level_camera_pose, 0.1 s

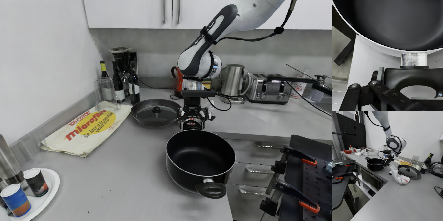R 119 405 600, 1 89 -45, -100 0 -1, 85. Camera 492, 0 45 89, 100 -1 0
R530601400501589455400500499085

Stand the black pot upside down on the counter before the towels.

R526599397495591459401500511044
